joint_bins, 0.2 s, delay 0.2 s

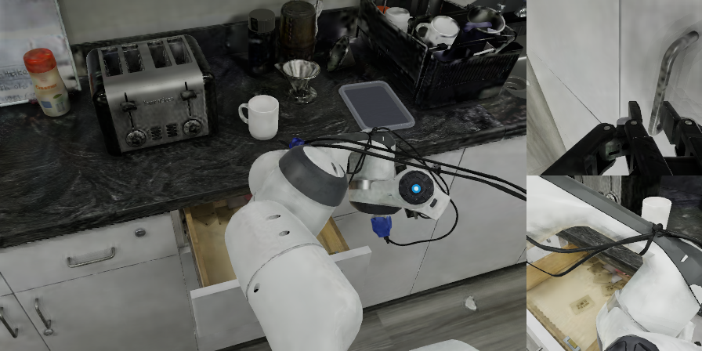R joints 10 88 -54 -82 138 153 -15, 633 -472 -133, 58 -41 -71, 77 -3 64, 25. Camera -114 160 773, 70 -22 -68, -30 -95 0

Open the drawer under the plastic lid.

124 123 134 129 128 133 120 0
